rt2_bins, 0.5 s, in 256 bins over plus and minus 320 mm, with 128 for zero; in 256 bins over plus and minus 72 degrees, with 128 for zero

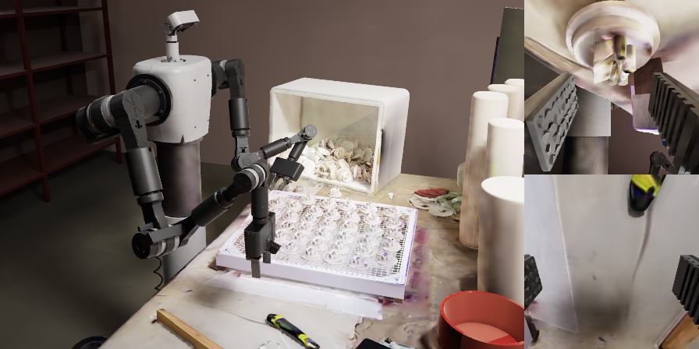R 487 -431 148, 3 -1 -100, 0 -100 1, 80. L 259 385 51, -27 -66 -70, 92 -38 0, 43. Camera 939 -1679 911, -32 88 -34, 94 34 0

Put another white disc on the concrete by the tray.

0 128 128 128 128 128 128 0 127 124 121 127 128 128 255
